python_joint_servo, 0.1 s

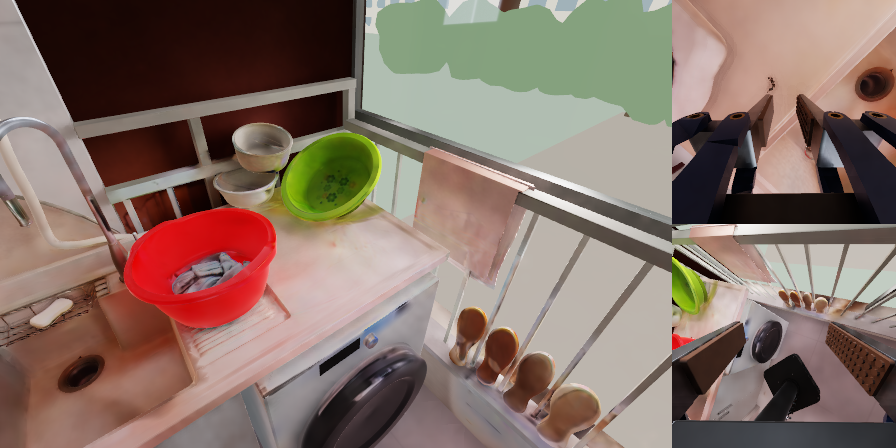R joints 98 -39 -144 -54 -144 -81, 246 -505 617, 55 1 -84, -51 -79 -35, 75. L joints 38 -21 -100 76 -61 106, 256 751 288, -14 21 -97, 96 -20 -19, 24. Torso joints 149. Base. Camera 15 -1 868, 81 1 -58, 0 -100 -1
right.servo_j([1.715, -0.672, -2.519, -0.937, -2.506, -1.422])
right.gripper.move(0.075)
left.servo_j([0.656, -0.366, -1.745, 1.328, -1.073, 1.852])
left.gripper.move(0.024)
torso.move(0.149)
base.move(0.000, 0.000, 0.000)

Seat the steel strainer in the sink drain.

left.servo_j([0.541, -0.356, -1.792, 1.350, -1.116, 1.787])
left.gripper.move(0.026)
